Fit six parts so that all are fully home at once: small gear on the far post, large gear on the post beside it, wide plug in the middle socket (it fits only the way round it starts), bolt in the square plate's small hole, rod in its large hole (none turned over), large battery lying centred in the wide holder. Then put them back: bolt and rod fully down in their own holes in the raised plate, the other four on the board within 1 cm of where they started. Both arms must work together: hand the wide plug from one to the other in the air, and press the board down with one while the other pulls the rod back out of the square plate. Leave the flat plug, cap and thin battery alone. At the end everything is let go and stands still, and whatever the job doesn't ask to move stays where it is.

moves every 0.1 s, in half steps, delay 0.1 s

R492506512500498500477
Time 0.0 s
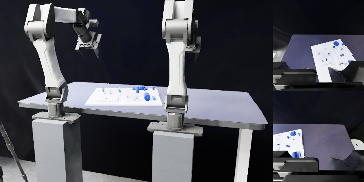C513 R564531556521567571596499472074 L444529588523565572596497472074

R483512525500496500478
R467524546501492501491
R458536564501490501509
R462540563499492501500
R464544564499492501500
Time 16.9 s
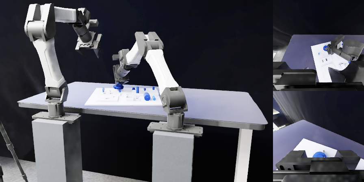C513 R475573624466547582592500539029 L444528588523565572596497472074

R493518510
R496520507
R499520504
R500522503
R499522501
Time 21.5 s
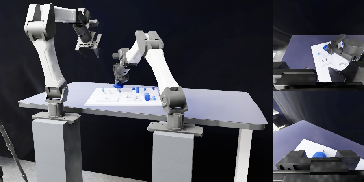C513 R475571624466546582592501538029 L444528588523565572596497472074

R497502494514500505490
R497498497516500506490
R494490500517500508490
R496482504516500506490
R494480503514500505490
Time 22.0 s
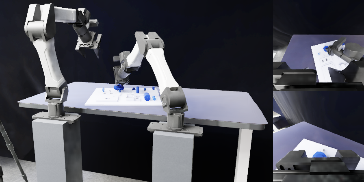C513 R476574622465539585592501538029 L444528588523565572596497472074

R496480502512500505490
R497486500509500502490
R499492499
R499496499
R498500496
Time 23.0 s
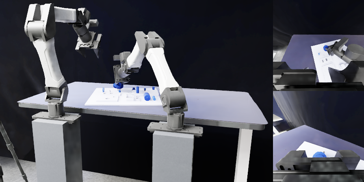C513 R475571623464534587592501538029 L444528588523565572596497472074

hold
R501504501
R504510501
R506514503
R506518503
R506520503
R504524501
R504528501
R503532500
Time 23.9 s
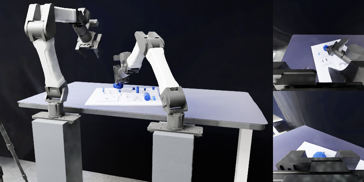C513 R475571623464533587592501538029 L444528588523565572596497472074

R504534501
R504538501
R503540500
R503540500494500497490
R504542501493500496490
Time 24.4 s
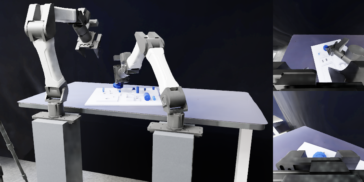C513 R475571623464531588592501538029 L444528588523565572596497472074

R503542503493500496490
R502542504493500496490
R500542506493500496490
R500542508493500496490
R499542510493500496490
R499542513493500496490
R501548511491500498490
R500554508490500496490
R502560504488500495490
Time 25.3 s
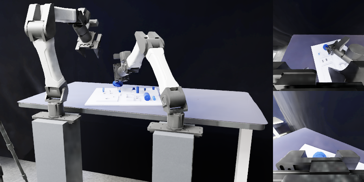C513 R474568624463529588592501538029 L444528588523565572596497472074

R502560504488500495490
R503558503488500495490
R503556503488500495490
R503554500488500495490
R504540498490500496490
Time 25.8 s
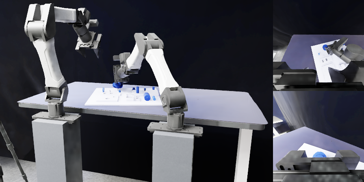C513 R474573625464532588592501538029 L444528588523565572596497472074

R503522497
R504524496
R503524494
R503522494
R503522494
R503522494
R501514496496500499490
R501506499499500499490
R499498501
R499490504500500500490
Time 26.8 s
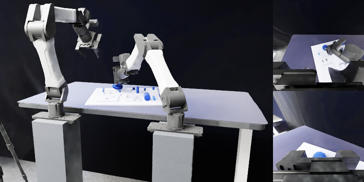C513 R474573625464532587592501538029 L444528588523565572596497472074

R500484503
R501478499
R503480494
R505482488500500500490
R506482487
R508484483499500499490
R509486478
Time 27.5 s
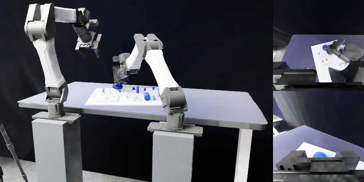C513 R474573626464533587592501538029 L444528588523565572596497472074

R509486478
R509484481
R508484485
R506482487
R506482487
R505482486
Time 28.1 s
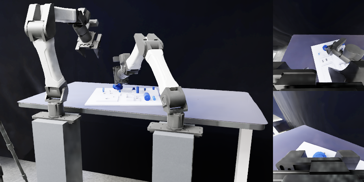C513 R475574624464535587592501538029 L444528588523565572596497472074

R504474493
R504476493
R503478497
R500478497
R500478500
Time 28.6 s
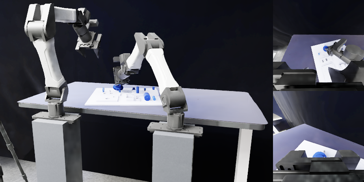C513 R475574623464536586592501538029 L444528588523565572596497472074

R500478503
R499478504
R497478506506500503490
R496478507506500503490
R498478509506500503490
R496478507506500503490
R496480507506500503490
R496480507
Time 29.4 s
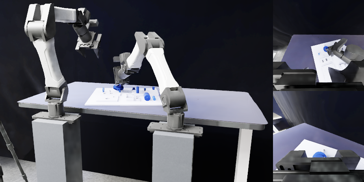C513 R475573622464537586592501538029 L444528588523565572596497472074

R499484507
R497488506
R497490506
R497490506
R497490506
R497492506
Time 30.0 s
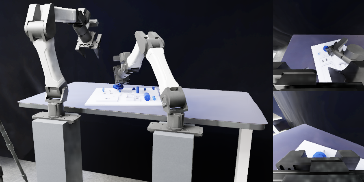C513 R475572622464536586592501538029 L444528588523565572596497472074

R499494504
R500496503
hold
hold
hold
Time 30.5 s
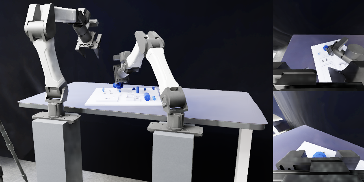C513 R475571623464534587592501538029 L444528588523565572596497472074

R499506499504500501490
R499510499507500504490
R500514497509500502490
R504528493506500503490
R505538491
R505540491
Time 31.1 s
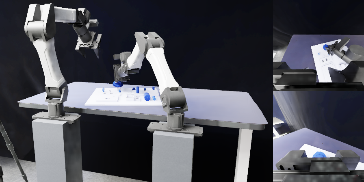C513 R475569624463527589592501538029 L444528588523565572596497472074

R502544491
R504552490494500497490
R506562487491500498490
R506568487490500496490
R505570486488500495490
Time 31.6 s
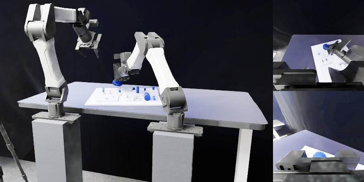C513 R474567625463523590592501538029 L444528588523565572596497472074

R505568486488500495490
R505570488488500495490
R507570490488500495490
R505572491487500494490
R502572491487500494490
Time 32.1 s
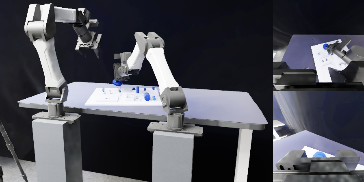C513 R474566625462522590592501538029 L444528588523565572596497472074

R503572494486500495490
R501572496486500495490
R501574499486500495490
R500572497486500495490
R501574496486500495490
R503574494486500495490
R504574493486500495490
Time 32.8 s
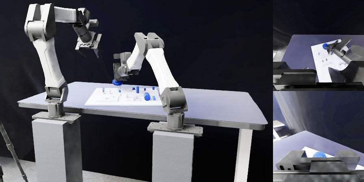C513 R474566626462522590592501538029 L444528588523565572596497472074

R502574491486500495490
R502572491486500495490
R502566491486500495490
R503544494490500496490
R503524494494500497490
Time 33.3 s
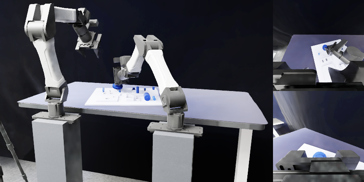C513 R474572625463525589592500538029 L444528588523565572596497472074

R503524494494500497490
R503524494494500497490
R503522494494500497490
R501522493494500497490
R501522493494500497490
R503522494494500497490
R504522496494500497490
R503514497
R500506500496500499490
R499498501499500499490
R497490503
R499484501
R500478500
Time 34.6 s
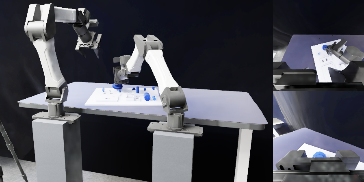C513 R474572626463527589592500538029 L444528588523565572596497472074

R504480496
R505480488500500500490
R506482487
R508484483
R509484478496500499490
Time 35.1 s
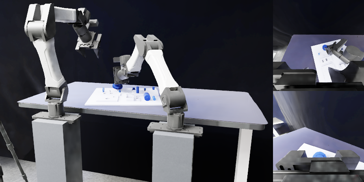C513 R474572626463526589592500538029 L444528588523565572596497472074

R509484478
R506484481
R506482484
R506482484
R506482484
R506482484
